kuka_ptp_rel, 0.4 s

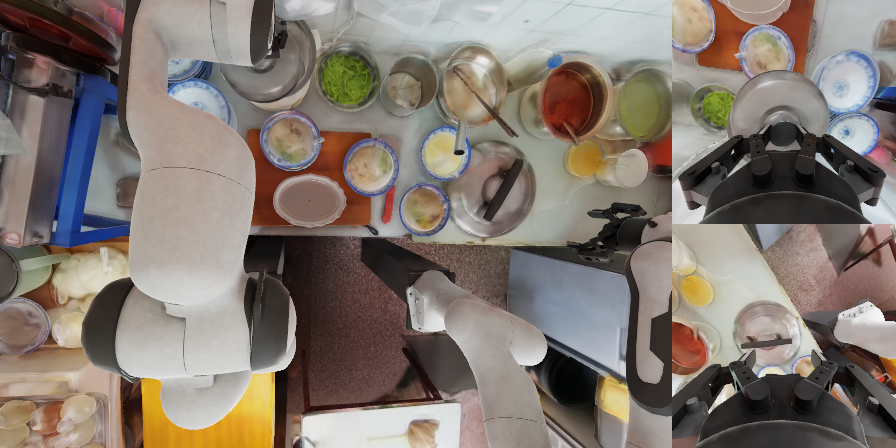R joints -22 -44 -14 -148 -10 104 51, 255 -508 350, -1 0 -100, -82 57 1, 85. L joints -5 17 3 -99 -1 116 124, 636 267 270, -1 0 -100, -14 99 0, 38. Camera 318 185 969, -9 -14 -99, 2 -99 14

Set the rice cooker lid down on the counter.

L: PTP_REL {A1 1.78, A2 -8.52, A3 0.36, A4 -11.57, A5 0.49, A6 3.17, A7 1.88}
L: GRIP(0.0)
